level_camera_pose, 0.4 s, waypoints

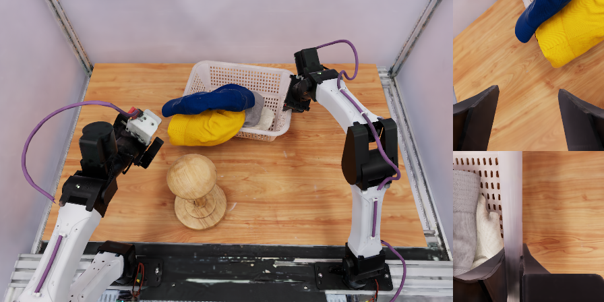R 181 857 665, -15 85 51, 94 29 -19, 11. L -225 710 466, 33 37 87, 79 40 -47, 66. Camera 951, -2 86 51, 100 2 0
R545714416485585551594529481011 L444678366533537587579540453066

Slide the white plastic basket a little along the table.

R544717421476584548595530494000 L444678366533537587579540453064
